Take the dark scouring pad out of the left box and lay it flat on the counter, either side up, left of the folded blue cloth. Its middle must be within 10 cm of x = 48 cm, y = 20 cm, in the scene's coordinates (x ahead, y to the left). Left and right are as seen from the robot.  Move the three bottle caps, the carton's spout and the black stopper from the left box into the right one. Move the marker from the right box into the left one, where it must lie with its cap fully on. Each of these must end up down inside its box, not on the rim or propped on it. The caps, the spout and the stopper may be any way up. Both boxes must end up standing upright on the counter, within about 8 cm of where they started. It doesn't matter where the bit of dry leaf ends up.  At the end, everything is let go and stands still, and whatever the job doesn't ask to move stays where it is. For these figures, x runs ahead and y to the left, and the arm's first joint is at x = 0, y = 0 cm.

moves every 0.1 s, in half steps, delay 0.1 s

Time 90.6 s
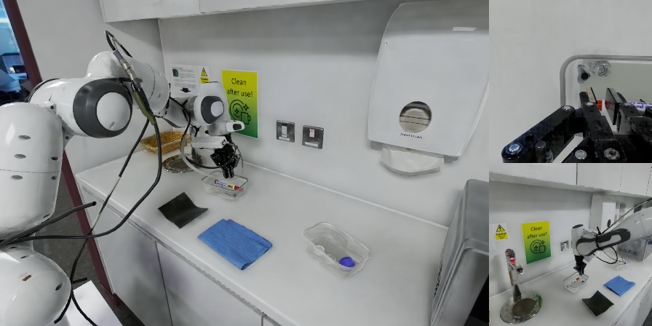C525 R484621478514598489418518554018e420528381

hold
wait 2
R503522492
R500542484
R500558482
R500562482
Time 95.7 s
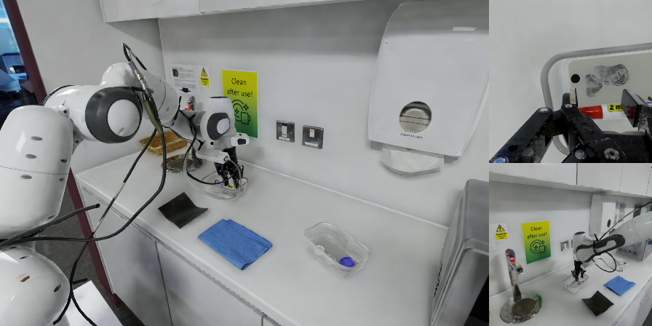C525 R486633481507600497425507566051e423532384

R473474504502512514500
R473478504500508512500
R473480504501506510500
R475480503501504510500
R482482502501504508500
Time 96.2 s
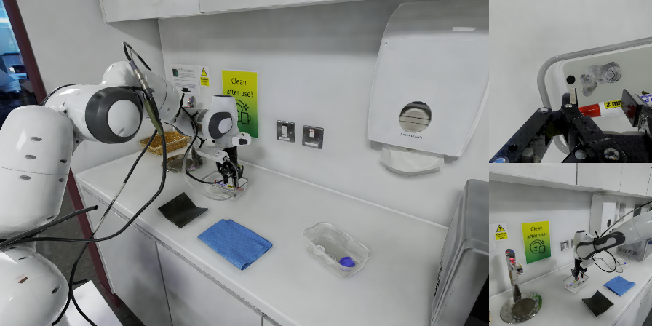C525 R485632482502600499429502570051e424531383

R490486499
R496492497
hold
hold
hold
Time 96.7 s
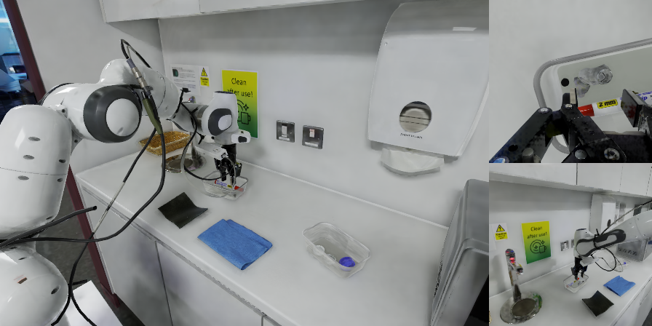C525 R483629482499600499430500571051e424531383

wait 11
R496516497500496498500
R493530495500494498500
R491538493500492498500
R495530495500492498500
R500526500503492496500
R504522503503492496500
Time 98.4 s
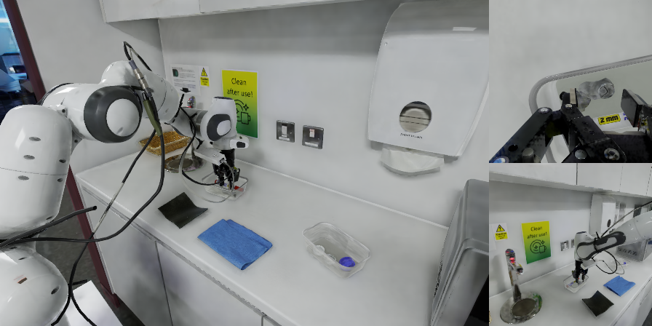C525 R481634480498600498429500571051e424531383

R505522505503492496500
R505522505503494496500
R507524507503494496500
R507524507503494496500
R507520507503494496500
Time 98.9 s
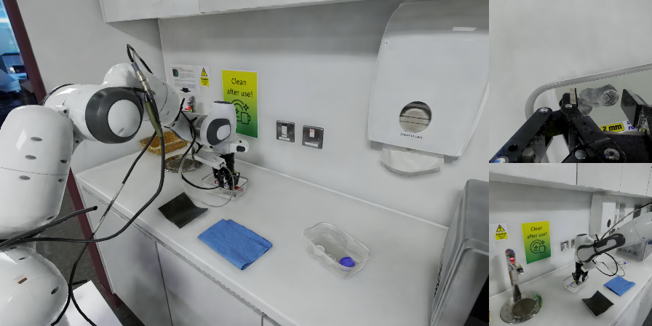C525 R480638479498600498429500570051e424531383

R507514507503494496500
R507508507503494496500
R507504507503494496500
R507502507503494496500
R505502505503494496495
